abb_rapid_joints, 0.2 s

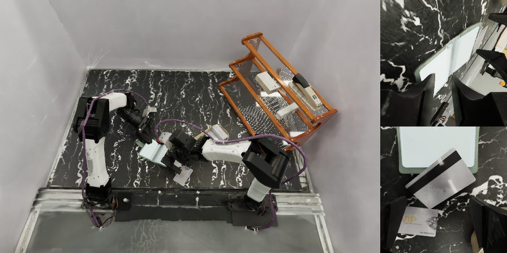R joints 59 95 51 -13 -3 -4, 181 12 29, 23 50 -84, 90 -43 0, 91. L joints -7 126 82 -68 48 26, 276 153 27, -33 -71 -62, -22 -58 78, 22. Camera -179 -40 931, 51 0 -86, 1 -100 1
T_ROB_R: MoveAbsJ [59.3,94.8,51.3,-13.5,-3.1,-3.9], vmax, fine, tool0;
T_ROB_R: g_MoveTo 91.0;
T_ROB_L: MoveAbsJ [-6.9,126.3,82.2,-68.1,48.1,25.9], vmax, fine, tool0;
T_ROB_L: g_MoveTo 21.7;

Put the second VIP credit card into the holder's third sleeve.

T_ROB_R: MoveAbsJ [59.1,93.1,51.3,-10.1,-3.8,-4.2], vmax, fine, tool0;
T_ROB_R: g_MoveTo 92.0;
T_ROB_L: MoveAbsJ [-7.1,126.0,82.4,-67.5,46.6,26.0], vmax, fine, tool0;
T_ROB_L: g_MoveTo 21.8;
